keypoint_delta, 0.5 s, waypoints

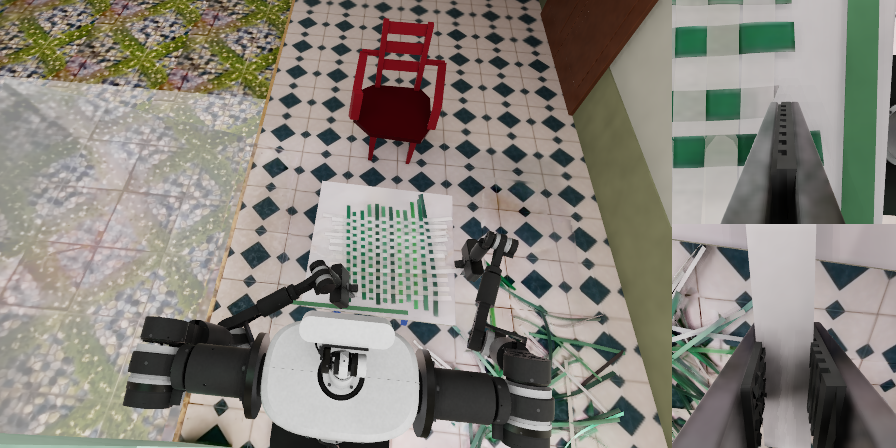R 559 1458 630, 0 100 1, 1 -1 100, 15. L 95 1439 514, 44 90 -2, -4 0 -100, 0. Camera 1465, 2 87 50, 100 -3 0

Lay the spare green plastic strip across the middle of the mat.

R499500499498500515498501485 L481454497499498456503498545
